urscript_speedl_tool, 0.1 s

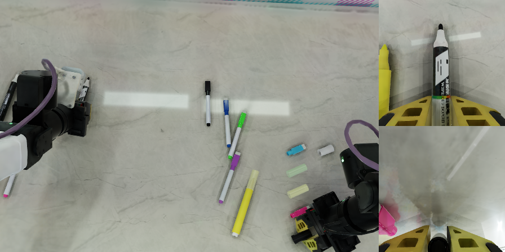R 227 738 51, -38 91 -17, 39 -1 -92, 14. L -241 738 318, 11 81 58, 98 0 -18, 15. Camera 755, 0 94 35, 100 0 0

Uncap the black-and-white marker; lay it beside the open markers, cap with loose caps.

speedl(in_tool([0.000, 0.000, 0.000, 0.00, 0.00, 0.00]), a=5) # right
rq_move(179) # right
speedl(in_tool([-0.004, 0.000, 0.001, 0.00, 0.00, 0.00]), a=5) # left
rq_move(174) # left
